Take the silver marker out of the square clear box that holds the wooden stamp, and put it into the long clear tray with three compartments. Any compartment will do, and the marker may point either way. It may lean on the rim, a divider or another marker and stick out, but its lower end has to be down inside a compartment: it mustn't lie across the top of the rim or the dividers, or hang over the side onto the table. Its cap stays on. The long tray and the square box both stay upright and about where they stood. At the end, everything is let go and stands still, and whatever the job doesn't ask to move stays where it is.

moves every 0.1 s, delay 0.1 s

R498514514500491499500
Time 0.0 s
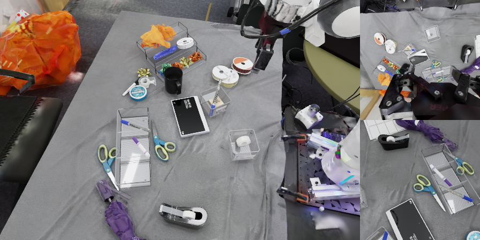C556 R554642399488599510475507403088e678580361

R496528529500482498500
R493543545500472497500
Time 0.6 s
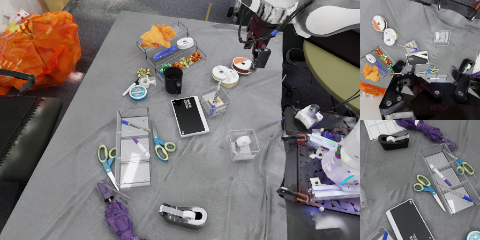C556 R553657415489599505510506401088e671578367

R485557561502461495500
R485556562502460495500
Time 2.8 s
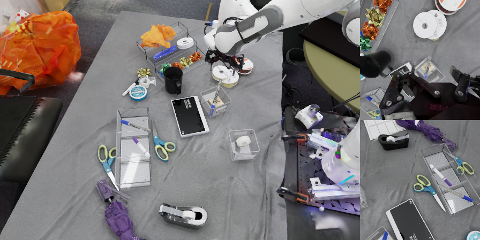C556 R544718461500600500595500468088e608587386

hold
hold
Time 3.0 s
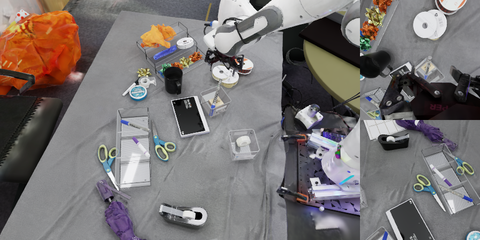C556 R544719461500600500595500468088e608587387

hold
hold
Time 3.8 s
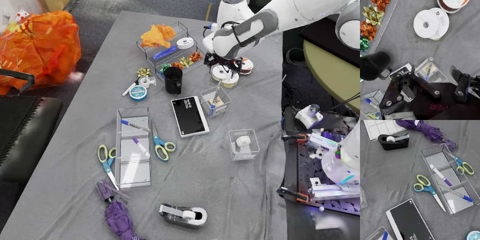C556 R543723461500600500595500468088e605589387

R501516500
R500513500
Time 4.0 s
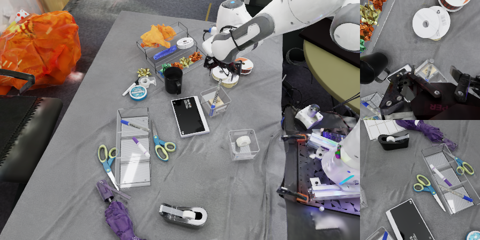C556 R543727461501600500595500468088e604590388

R500511500
R499511500
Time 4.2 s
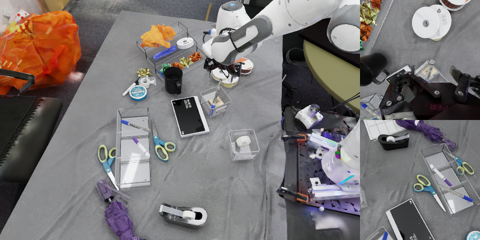C556 R543729461501600500595500468088e603591388

R499510500
R499510500
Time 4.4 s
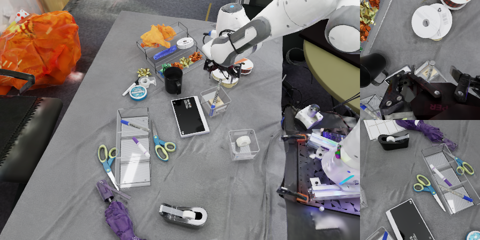C556 R544730461501600500595500468088e602592389

R499509500
R499506501500499500460
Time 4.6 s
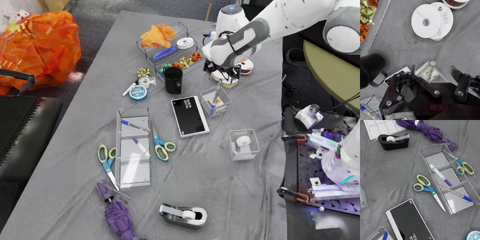C556 R543731461501600500595500468088e601593389

R499503501500499500460
R499501501500499501460
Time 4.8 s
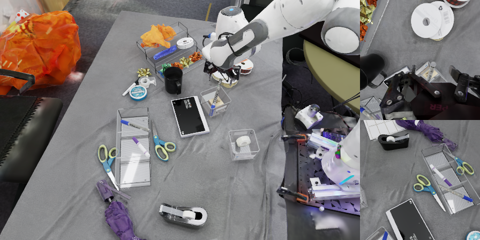C556 R544733461501600500595499468080e600593389

R499500500500499501460
R499500500500499501460
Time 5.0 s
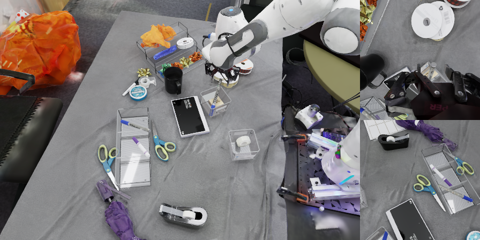C556 R543733461501600500595500468059e600593389

R500500500499500500460
R500499499499500500460
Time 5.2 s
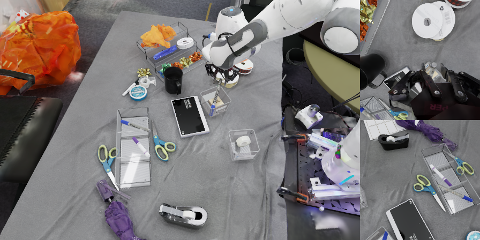C556 R543733461500600500595500468038e600593390

R500499499500500500467
R500499499500500500478
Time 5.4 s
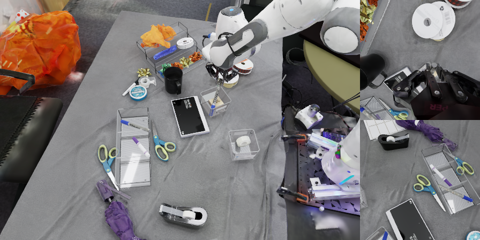C556 R543733461500600500595500468018e600593390

R500499499500500500487
R500499499500500500487
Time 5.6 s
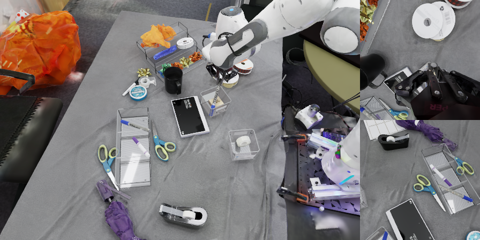C556 R543733461500600500595500468013e600593390

R500499499500500500487
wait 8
R502488504
R504477509
R507457515
R510439519
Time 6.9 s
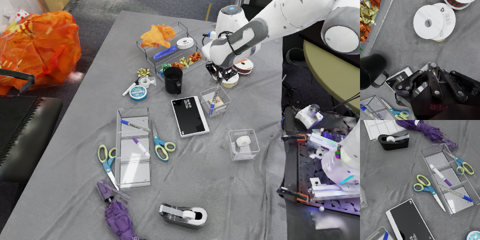C556 R543731462499600501595501468013e601593390

R509424511499503499490
R505415501498507499490
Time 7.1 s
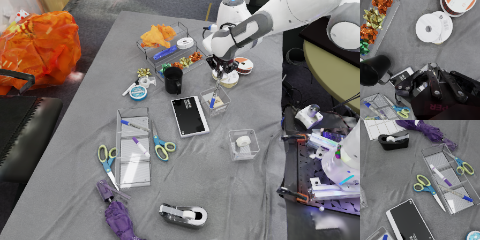C556 R543723465499600501595502469013e605590389

R491432475498513499490
R479452453499518499490
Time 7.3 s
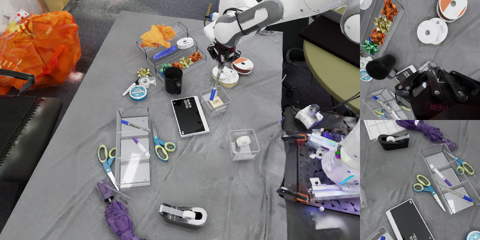C556 R542711466498600500594502466013e610586388

R469477436499521498490
R465495428499522497490
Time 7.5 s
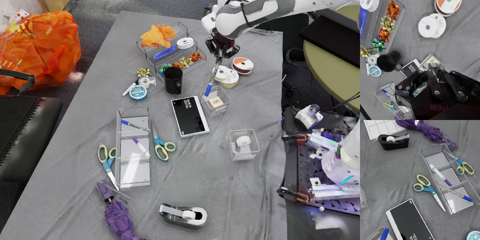C556 R539704463496600499592503461013e614584386

R466504427499522497490
R467506430499523497490
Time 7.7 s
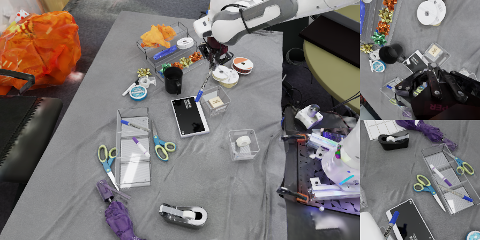C556 R532701452496600499588503452013e616582383

R467504434500523498490
R466503436501524499490
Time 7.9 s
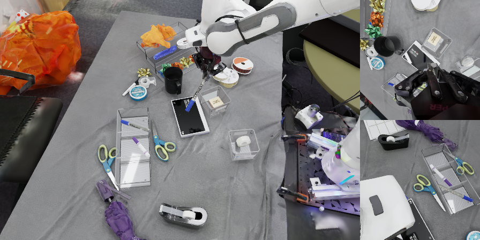C556 R524703437497600497581501441013e614582379

R465502438501524500490
R463502438502524500490
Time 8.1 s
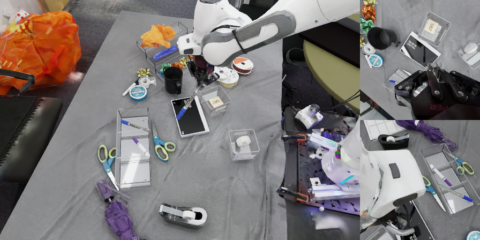C556 R519703426497600496574500433013e613583377

R461503439502523500490
R459504440502523500490
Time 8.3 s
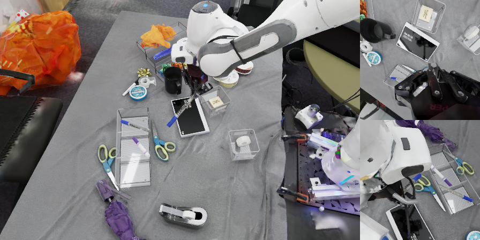C556 R513703415496600496566500425013e613583375

R456505442502524500490
R453507444502524500490
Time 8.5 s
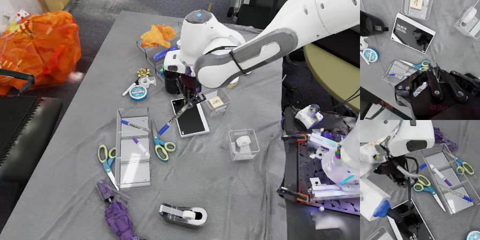C556 R508702404495600496558500419013e612583372

R451508444502524500490
R449509443502524500490
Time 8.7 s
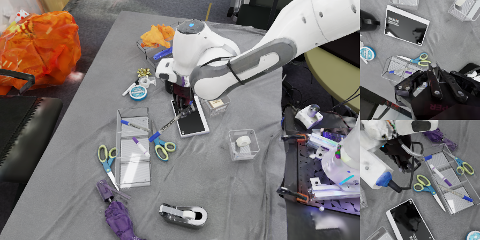C556 R502702394494600496549499413013e609584369

R448512442502524500490
R448514442502524500490
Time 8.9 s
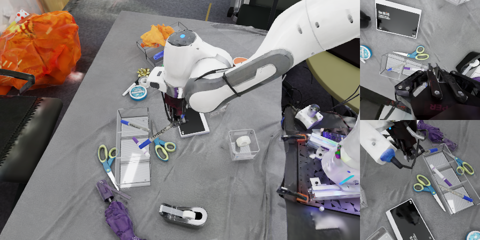C556 R496702384493600496539499408013e606586366

R454532451501524500490
R459548460501524499490
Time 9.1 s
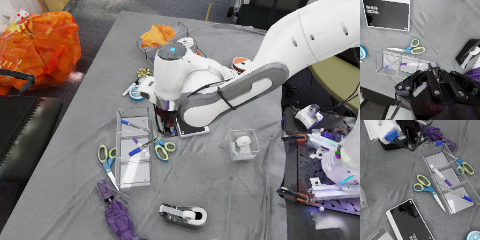C556 R489703374492600497529499404013e602588363

R471558478501518499490
R479561492502512499490
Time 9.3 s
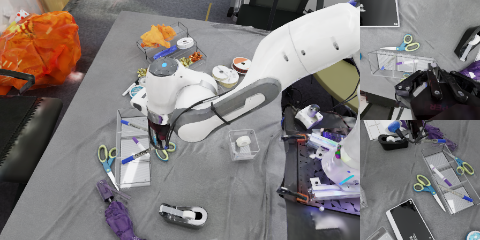C556 R485709367492600497520499402013e598592360

R485544502502508500490
R489526505502505500490
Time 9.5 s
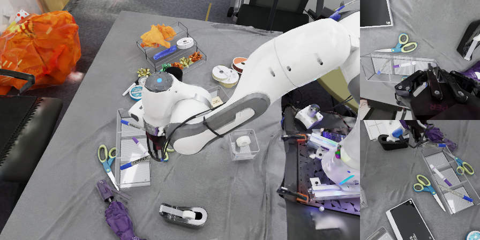C556 R483717365493600498515499401013e593596358

R491510504501504501490
R492501503500504501490
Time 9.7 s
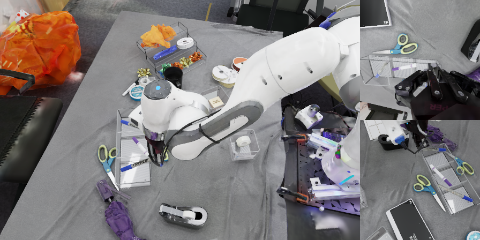C556 R482722365493600499514500401013e591598358

R493500503500504501490
R495501503500503500490
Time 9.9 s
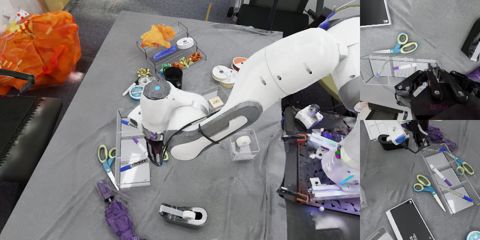C556 R482721365493600499513500401013e590599358

R497503503
R498504502
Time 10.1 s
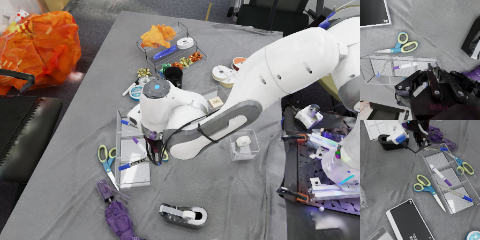C556 R481721366492600499512500401013e590599358

R499504501
R500503500
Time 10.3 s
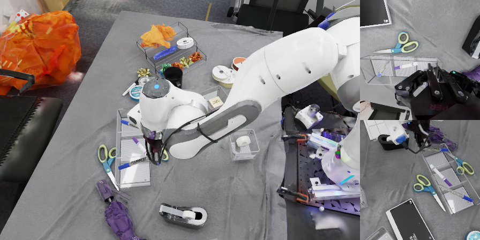C556 R481721366492600499511500401013e590599358

hold
hold
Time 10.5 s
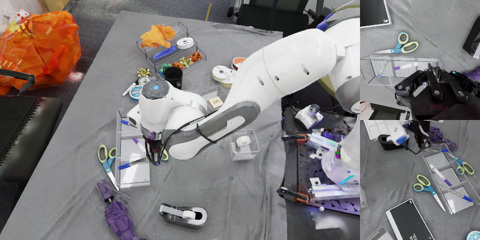C556 R480722366492600499511500401013e590600358

hold
hold
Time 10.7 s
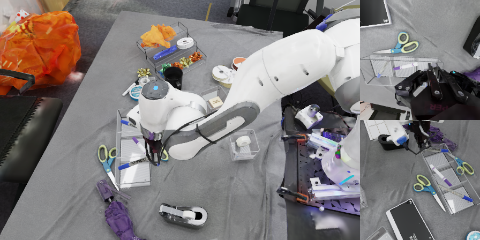C556 R480722366493600499511500401013e589600358

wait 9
R500511500
R499521500
R499528500
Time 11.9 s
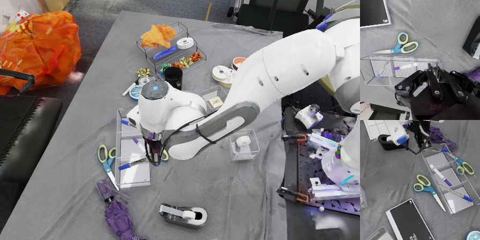C556 R481722366493600499511500401013e589600358

R498526502
R495526502
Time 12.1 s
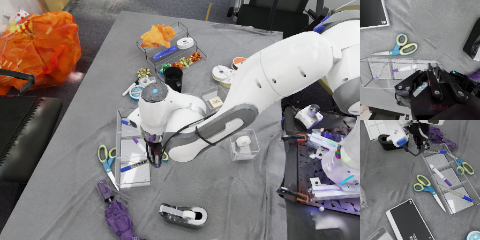C556 R482725366495600499511500401013e588601357

R493523502
R492521502500500503490
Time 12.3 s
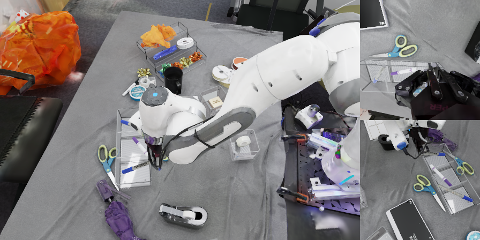C556 R482729366495600499511500401013e587602357

R491518502500500503490
R491517502500500503490
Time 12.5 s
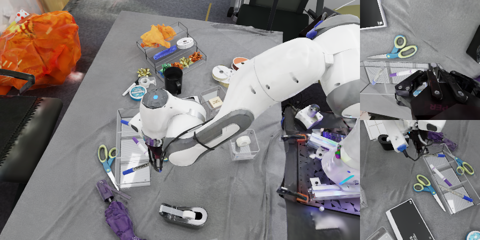C556 R482731366495600499511500401013e586603357

R491516502500499503490
R491515502500499503490
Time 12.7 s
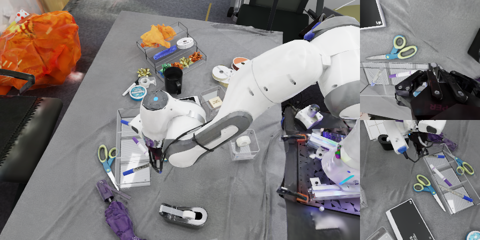C556 R482733366495600499511500401013e585604357

R491515502500499503490
R491513502500499503490
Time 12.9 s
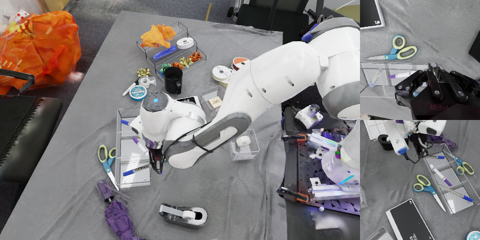C556 R482734366495600499511500401013e585605357

R491510502500499503490
R492508502500499503490
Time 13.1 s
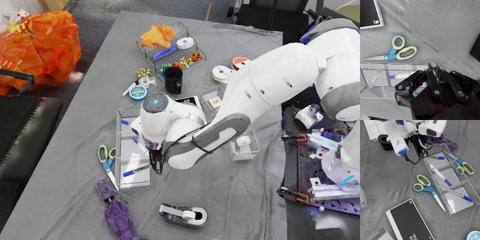C556 R482735366495600499510500401013e584606357

R492506502500499503490
R492506502500499503490
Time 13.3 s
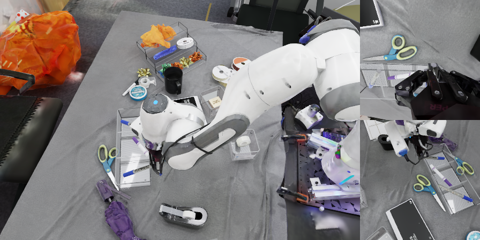C556 R482736366495600499510500401013e584606357

R494505502
R496504501
